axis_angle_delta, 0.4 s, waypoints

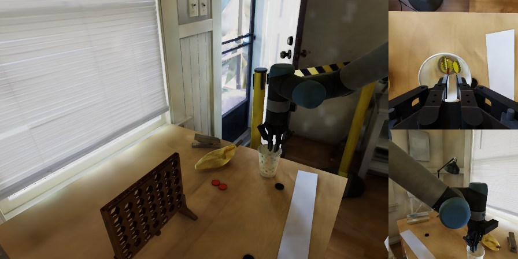R 523 -319 130, 0 0 -100, -99 14 0, 13. Camera 402 486 633, 43 -77 -47, -88 -46 -6

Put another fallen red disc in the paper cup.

position: 0.1 -0.1 4.8; rotation: -0.69 -0.72 0.11 0.4
